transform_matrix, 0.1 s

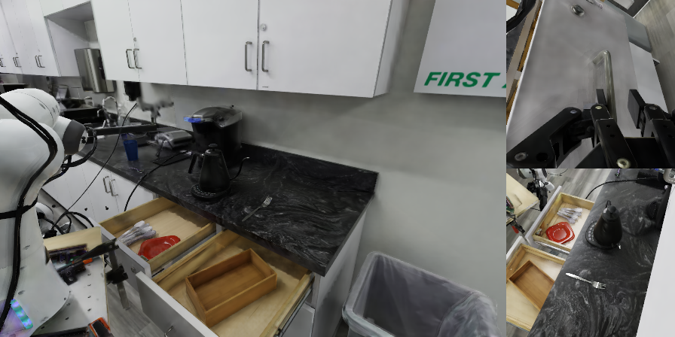R 109 335 68, 75 -60 -29, -47 -18 -86, 28. Camera 188 -568 729, 50 78 -37, 85 -53 2
matrix: -0.465 -0.475 0.747 0.109 -0.780 -0.179 -0.600 0.335 0.418 -0.862 -0.287 0.068; gripper: 0.028

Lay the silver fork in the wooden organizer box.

matrix: -0.465 -0.471 0.750 0.109 -0.783 -0.176 -0.596 0.332 0.412 -0.865 -0.287 0.072
